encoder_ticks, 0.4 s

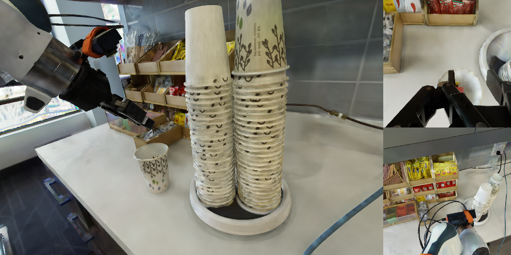R joints -54 -49 38 -165 82 146 104, 423 -135 197, 68 -4 -73, -5 -100 1, 46. Camera 201 -502 341, 67 64 -38, 65 -75 -11
1437,1493,2483,172,2983,3707,3233,46

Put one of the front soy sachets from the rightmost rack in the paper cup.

1449,1480,2472,162,2969,3696,3251,46
